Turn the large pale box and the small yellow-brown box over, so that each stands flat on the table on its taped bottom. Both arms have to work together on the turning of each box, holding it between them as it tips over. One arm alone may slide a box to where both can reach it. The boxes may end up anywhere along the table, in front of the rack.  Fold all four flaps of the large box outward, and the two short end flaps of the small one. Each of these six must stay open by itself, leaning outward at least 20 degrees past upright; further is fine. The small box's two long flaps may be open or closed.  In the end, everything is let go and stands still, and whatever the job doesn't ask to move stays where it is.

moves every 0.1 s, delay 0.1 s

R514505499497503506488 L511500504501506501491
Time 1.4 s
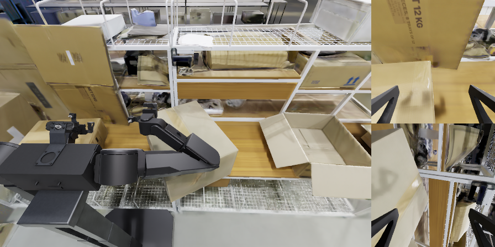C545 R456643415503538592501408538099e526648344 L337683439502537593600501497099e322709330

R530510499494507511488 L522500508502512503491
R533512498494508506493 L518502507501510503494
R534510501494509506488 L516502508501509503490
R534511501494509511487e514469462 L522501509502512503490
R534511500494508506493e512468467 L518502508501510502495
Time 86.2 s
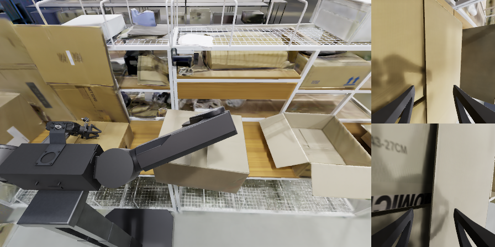C545 R537686410560576527579440494057e524592351 L352707434576560524563422496054e282682353

R517484497 L523499496
R510472498 L522498496
R509462501503501501500 L515484498
R511460499 L511471499e505501507
R519455496503501500500 L519454499505501501500e507501513
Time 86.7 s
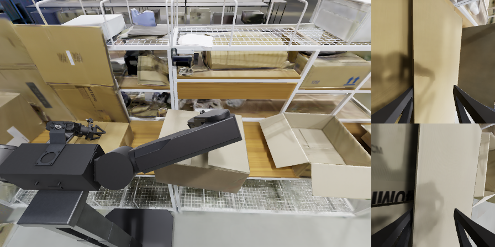C545 R542675409560575527579439494057e525587343 L359706433576561522563423498054e286684355

R524453495503501500500 L528446500508499500500
R532452494503502498500 L538441497513499502500
R536450494503503497500 L540443494516498504500
R541450494503502495500 L550451489517500504500
R544451494505502494500 L555458488517500505500
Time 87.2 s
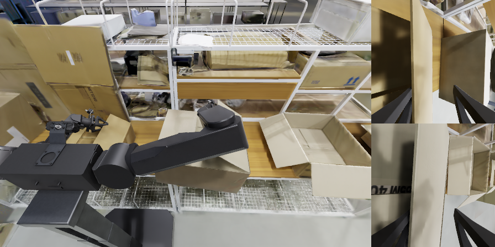C545 R556652407562573530577437494057e522577328 L374682433569562538569428492054e294684367

R542463492504502495500 L553472487512502503500
R538472492503502496500 L547481488508505501500
R535477492503502497500 L539490492505503501500
R524483494503502498500 L524493496503502501500
R527485494503501497500 L526497495503503501500
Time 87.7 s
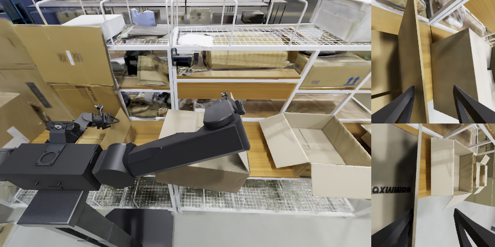C545 R572640403566568531573433491057e520571323 L395675429568559543571432482054e308683380

R530486495503499497500 L528503498504501502500e525506508
R540483492503501495500 L539505495504502501500e534509509
R529486494503502496500 L528505495
R528491494503501497500 L521513498501501502500
R530495495503499496500 L522519502502500503500
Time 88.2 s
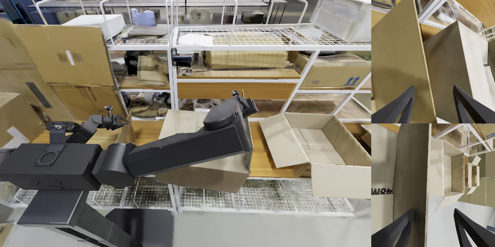C545 R583636402568564535570429493057e520571322 L408675427568557546571434476054e319685383

R541495491504501495500 L532524498501502502500
R528500492503501498500 L521518497
R526508492502501498500 L494503499
R528511494502498497500 L474487502
R536515491502499497500 L465476505
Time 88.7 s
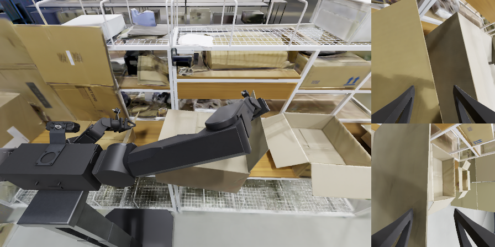C545 R596632400573556539564424491057e521574323 L416680426569558543571435474054e324687384

R528515490 L470476507503498500500
R527519491500501497500 L484487504502498500500
R530522493501498495500 L493497500
R533529491502499496500 L494498500
R522523492 L494498500
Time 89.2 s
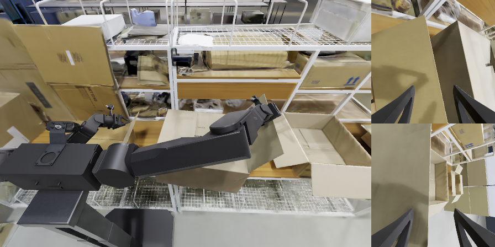C545 R612638396576548544557418491057e525581325 L409674427568558544572436474054e319683386

R501509496 L495498500
R487496500 L494498501
R480494504 L494499501
R480491507501497501500 L495499502
R484494505 L498500501
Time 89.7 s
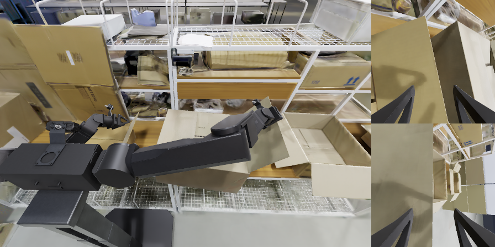C545 R610637396577547543555417491057e525582325 L408674427568558545572436474054e318683386

R486498503
R487499503
R488497503
R489497503
R489496503
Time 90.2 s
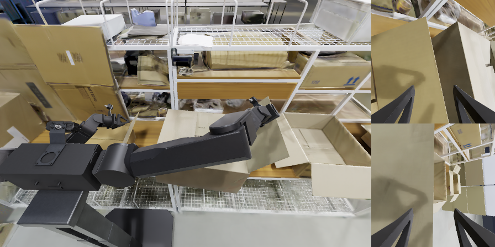C545 R607636396577547543556417491057e524579323 L408674427568558545572436474054e318683385

R490498502
R492500502
R494501502
R495502502
R496502502
